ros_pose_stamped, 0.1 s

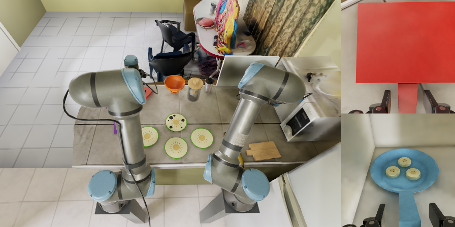R 638 -697 76, 3 -84 -54, -100 -4 0, 60. L 609 251 33, 0 0 -100, -40 -92 0, 46. Camera -191 47 997, 57 -2 -82, -1 -100 1
right_pose: {position: {x: 0.6381, y: -0.6965, z: 0.0759}, orientation: {x: 0.633, y: -0.606, z: 0.346, w: 0.333}}
right_gripper: {position: 0.0597}
left_pose: {position: {x: 0.6089, y: 0.2510, z: 0.0333}, orientation: {x: -0.979, y: 0.202, z: 0.000, w: 0.002}}
left_gripper: {position: 0.0455}

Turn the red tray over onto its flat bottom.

right_pose: {position: {x: 0.6381, y: -0.6966, z: 0.0760}, orientation: {x: 0.633, y: -0.606, z: 0.347, w: 0.333}}
left_pose: {position: {x: 0.6089, y: 0.2508, z: 0.0302}, orientation: {x: -0.979, y: 0.202, z: 0.001, w: 0.002}}
left_gripper: {position: 0.0456}
